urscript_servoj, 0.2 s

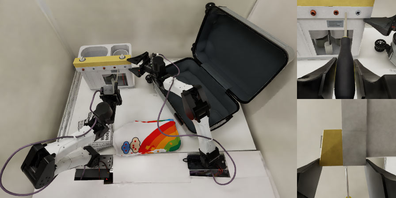R joints 30 129 98 29 -23 90, 502 110 251, 58 81 -3, -3 -2 -100, 70. L joints -39 58 26 34 -38 -3, 320 180 241, 100 -1 3, -2 -100 7, 27. Camera -174 -17 949, 53 2 -85, 1 -100 -2
servoj([0.5318, 2.2534, 1.7150, 0.4979, -0.4091, 1.5742]) # right
rq_move(49) # right
servoj([-0.6755, 1.0183, 0.4473, 0.5937, -0.6589, -0.0555]) # left
rq_move(177) # left

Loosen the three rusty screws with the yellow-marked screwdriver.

servoj([0.5297, 2.2550, 1.7088, 0.5110, -0.4258, 1.5725]) # right
rq_move(169) # right
servoj([-0.7698, 1.1277, 0.4427, 0.6757, -0.7857, 0.6422]) # left
rq_move(255) # left
